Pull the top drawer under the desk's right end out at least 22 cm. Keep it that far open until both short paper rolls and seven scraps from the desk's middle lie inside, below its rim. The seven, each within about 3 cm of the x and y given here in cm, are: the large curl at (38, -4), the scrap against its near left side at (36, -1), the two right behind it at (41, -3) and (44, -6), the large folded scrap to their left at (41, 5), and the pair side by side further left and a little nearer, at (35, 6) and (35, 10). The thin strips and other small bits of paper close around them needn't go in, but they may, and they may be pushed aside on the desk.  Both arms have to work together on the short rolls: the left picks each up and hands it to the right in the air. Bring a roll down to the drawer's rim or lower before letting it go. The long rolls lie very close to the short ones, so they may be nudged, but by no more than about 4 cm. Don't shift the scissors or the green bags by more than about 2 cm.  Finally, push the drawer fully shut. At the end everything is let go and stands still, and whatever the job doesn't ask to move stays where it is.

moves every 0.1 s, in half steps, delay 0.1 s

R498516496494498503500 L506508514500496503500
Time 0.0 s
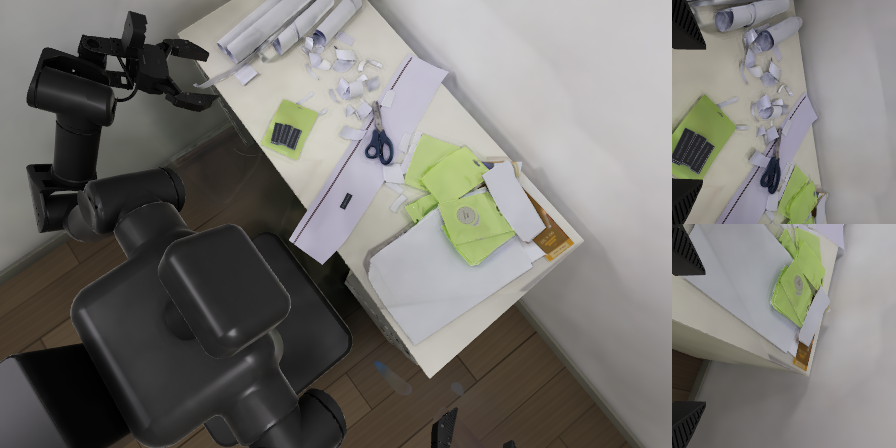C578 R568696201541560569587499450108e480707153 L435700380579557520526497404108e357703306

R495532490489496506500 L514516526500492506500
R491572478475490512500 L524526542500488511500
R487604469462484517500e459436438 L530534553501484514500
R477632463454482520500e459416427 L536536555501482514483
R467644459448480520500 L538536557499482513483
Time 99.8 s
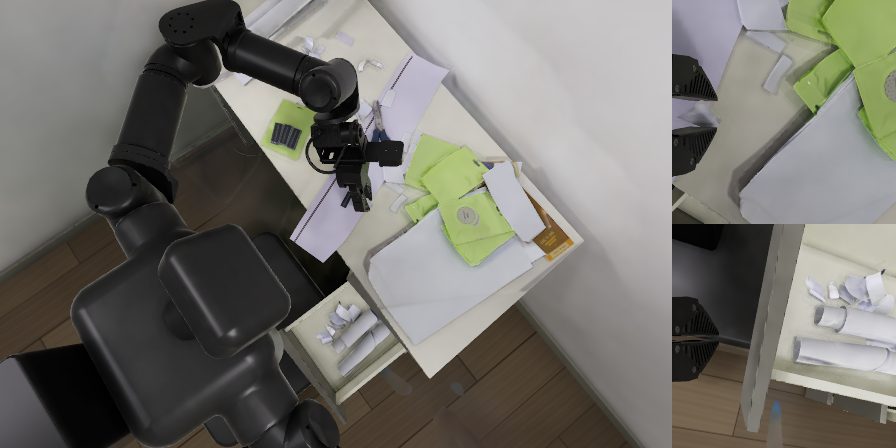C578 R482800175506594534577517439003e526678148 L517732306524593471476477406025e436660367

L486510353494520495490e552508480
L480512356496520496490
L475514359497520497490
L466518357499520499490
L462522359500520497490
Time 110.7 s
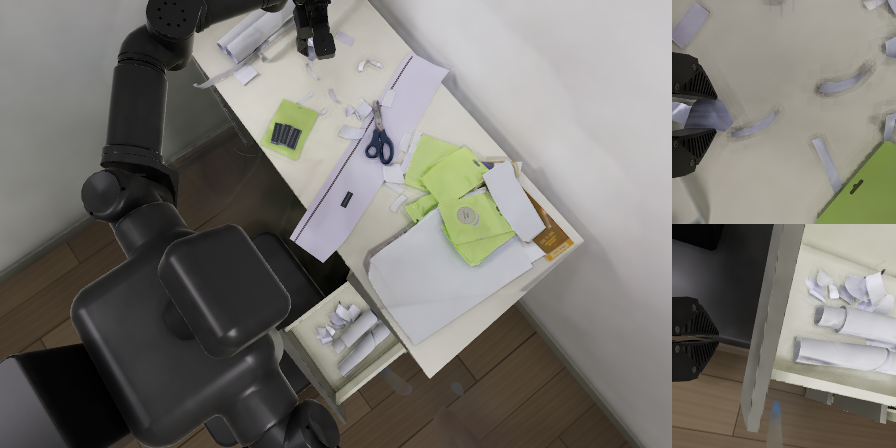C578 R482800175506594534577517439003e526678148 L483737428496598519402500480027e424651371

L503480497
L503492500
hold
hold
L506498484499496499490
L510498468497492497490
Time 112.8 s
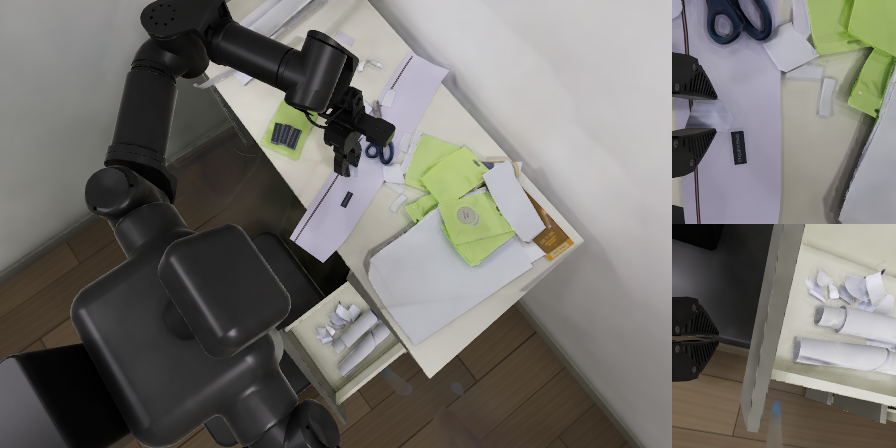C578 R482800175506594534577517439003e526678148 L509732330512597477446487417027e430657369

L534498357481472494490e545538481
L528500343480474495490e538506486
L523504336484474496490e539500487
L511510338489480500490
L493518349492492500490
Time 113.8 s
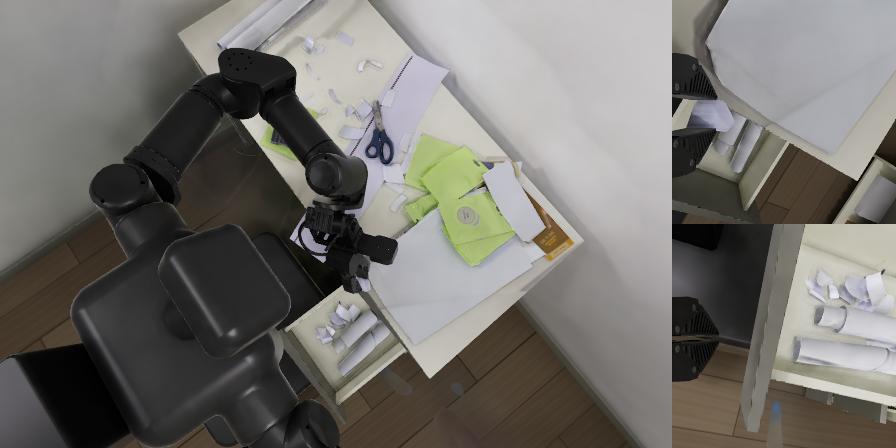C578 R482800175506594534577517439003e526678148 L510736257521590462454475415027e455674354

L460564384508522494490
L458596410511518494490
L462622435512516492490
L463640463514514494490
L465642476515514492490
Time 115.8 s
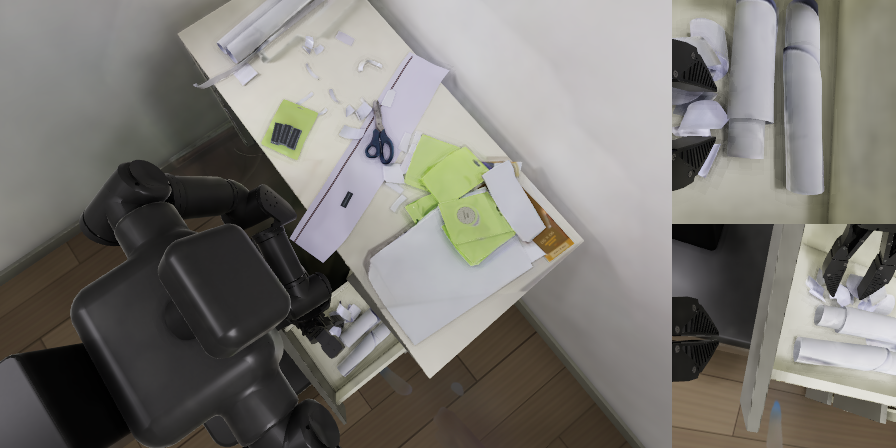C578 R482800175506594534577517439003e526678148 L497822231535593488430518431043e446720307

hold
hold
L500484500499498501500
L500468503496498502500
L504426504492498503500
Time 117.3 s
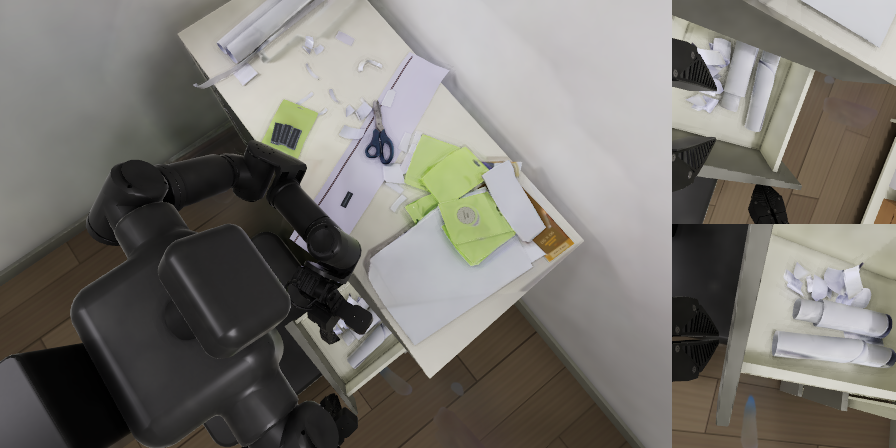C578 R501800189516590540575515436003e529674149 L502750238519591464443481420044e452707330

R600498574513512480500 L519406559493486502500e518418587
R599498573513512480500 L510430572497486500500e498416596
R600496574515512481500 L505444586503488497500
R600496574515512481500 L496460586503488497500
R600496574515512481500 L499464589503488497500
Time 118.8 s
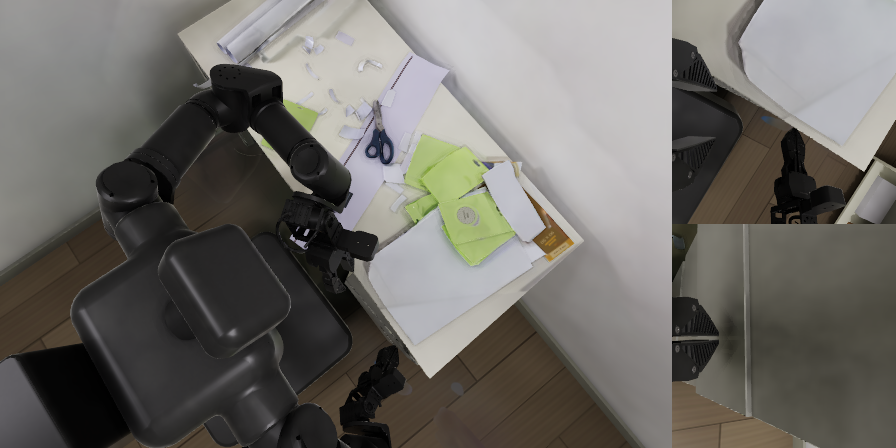C578 R541801219543576550567510426003e534682159 L503729267525591466458479412044e445685357

R519490512
R520490513
R519490512
R519490512
R519490512
R519490512
R509488505504502496507
R498488496504502496507
R472488477503502497522
R446490458500500500519
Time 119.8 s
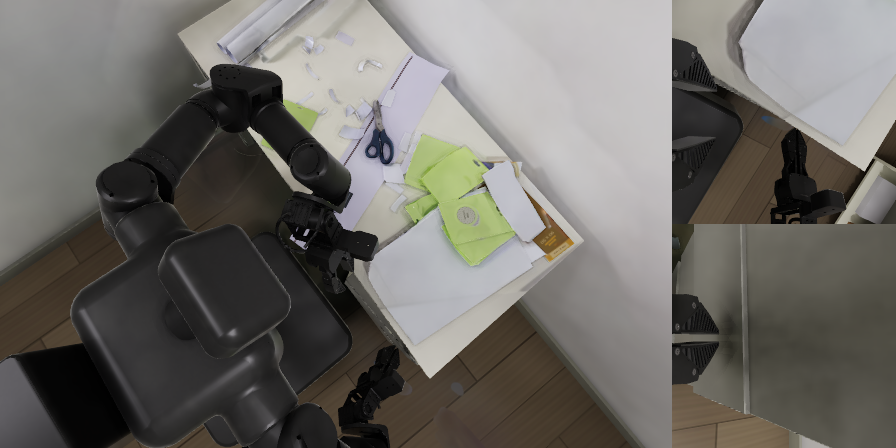C578 R541798218546573551566510426012e533683158 L503729267525591466458479412044e445685357

R426496445497500503530
R427496443499500501522
R442500457499500501521
R459502468499500501512
R480500487499500501507
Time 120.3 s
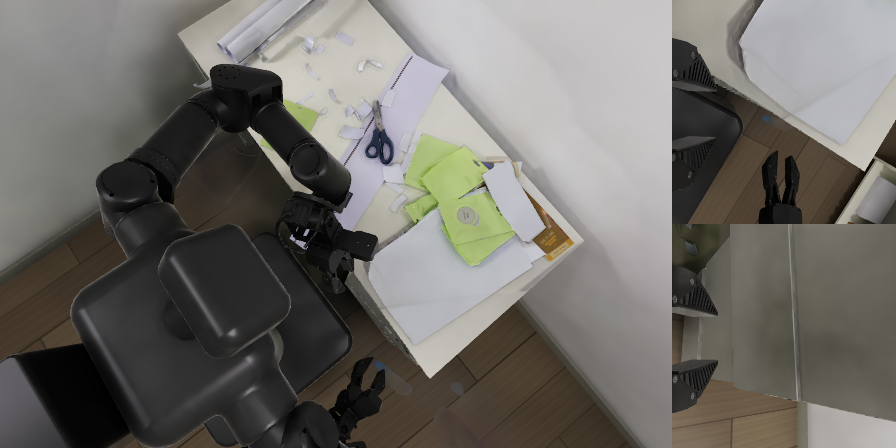C578 R526797207545573551566510426046e530685156 L503729267525591466458479412044e445685357

R491502495
hold
hold
hold
hold
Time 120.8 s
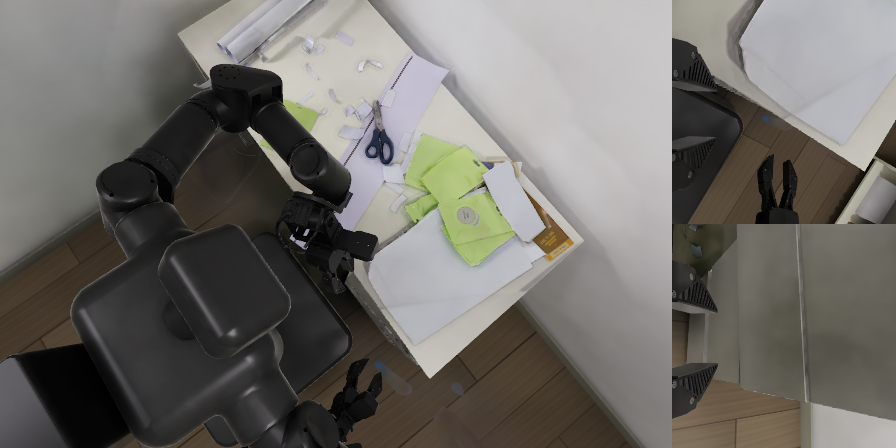C578 R525797207545574550566510426048e529686155 L503729267525591466458479412044e445685357

hold
hold
hold
hold
hold
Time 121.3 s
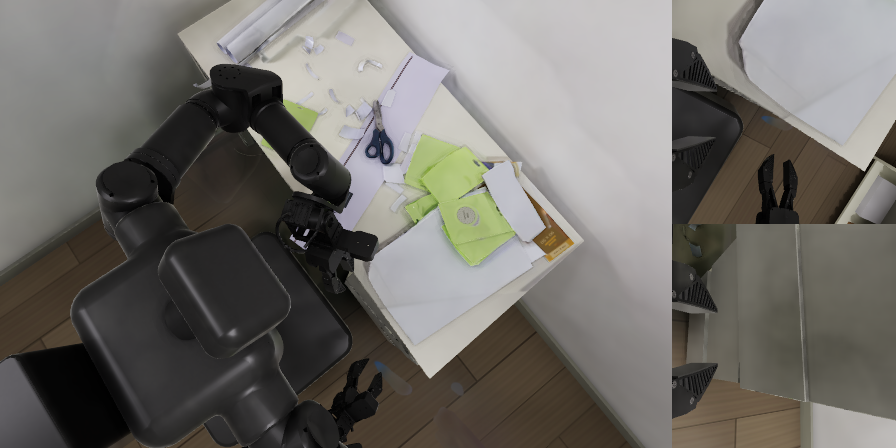C578 R525797207545574550566510426048e529686155 L503729267525591466458479412044e445685357

hold
hold
hold
hold
hold
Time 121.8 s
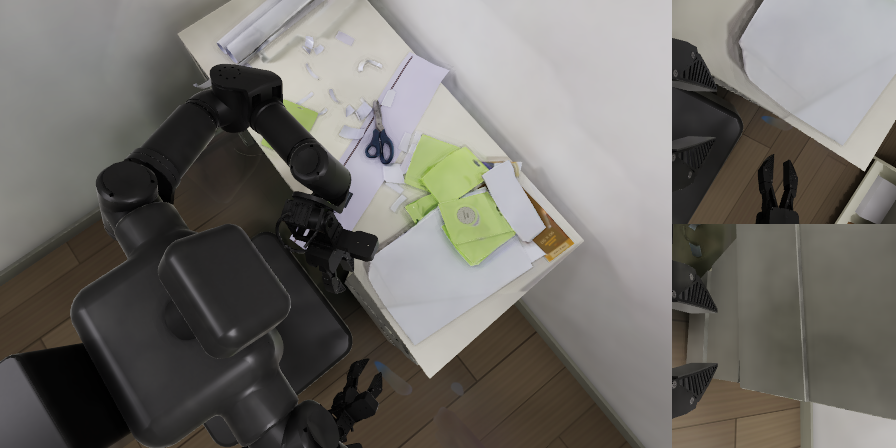C578 R525797207545574550566510426048e529686155 L503729267525591466458479412044e445685357

done
